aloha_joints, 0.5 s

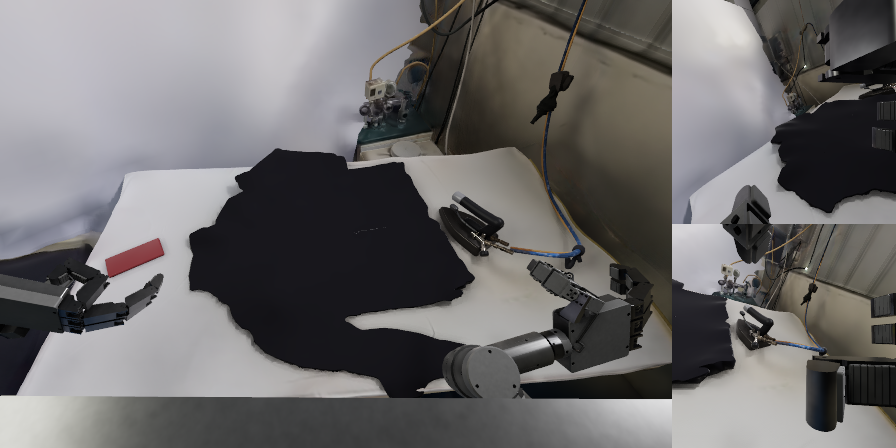R joints -111 105 -142 105 52 117 128, 361 -430 257, 94 -1 -34, 12 94 31, 124, tips -60 -28 152, -103 -170 146, -79 -190 142, -6 -90 64. L joints -82 -45 -128 90 -113 -124 -10, 371 434 265, 94 2 -34, 2 -100 -1, 128, tips -62 47 147, -94 191 126, -73 217 120, -11 105 32. Torso joints 96. Base. Camera 58 -1 775, 64 0 -77, 0 -100 0
[-1.433, -0.790, -2.240, 1.569, -1.967, -2.159, -0.177, 0.99, -0.062, 0.047, 0.147, -0.094, 0.191, 0.126, -0.073, 0.217, 0.120, -0.011, 0.105, 0.032, -1.931, 1.835, -2.481, 1.840, 0.901, 2.034, 2.230, 1.00, -0.060, -0.028, 0.152, -0.103, -0.170, 0.146, -0.079, -0.190, 0.142, -0.006, -0.090, 0.064, 0.096, 0.000, 0.000, 0.000]

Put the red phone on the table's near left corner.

[-1.449, -0.829, -2.241, 1.540, -1.971, -2.072, -0.188, 1.00, -0.062, 0.047, 0.147, -0.094, 0.191, 0.126, -0.073, 0.217, 0.120, -0.011, 0.105, 0.032, -1.931, 1.835, -2.481, 1.840, 0.901, 2.034, 2.230, 1.00, -0.060, -0.028, 0.152, -0.103, -0.170, 0.146, -0.079, -0.190, 0.142, -0.006, -0.090, 0.064, 0.096, 0.000, 0.000, -0.001]
